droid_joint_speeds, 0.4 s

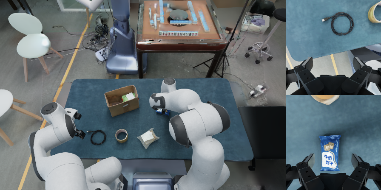R joints 34 17 -19 -130 9 146 69, 515 -116 83, -1 -1 -100, -96 27 1, 76. L joints 30 -47 8 -165 7 118 1, 228 433 252, -1 2 -100, -23 -97 -2, 85. Camera -101 7 1182, 56 4 -83, 3 -100 -2

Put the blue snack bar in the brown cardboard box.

[-0.01, 0.00, 0.01, 0.00, -0.01, 0.00, 0.00, 0.10, 0.01, 0.00, 0.00, 0.00, 0.00, 0.00, 0.00, 0.00]
